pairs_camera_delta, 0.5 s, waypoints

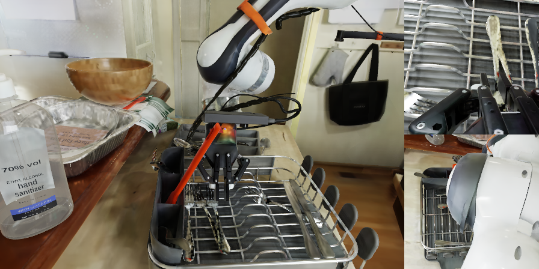R 44 137 578, 0 98 -19, -98 -3 -17, 20. Camera 472, 3 -89 -45

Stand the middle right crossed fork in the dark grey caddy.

position x=-11 y=+15 z=+5 rotation rx=-0.9 ry=-0.7 rz=-1.5 grip=+1
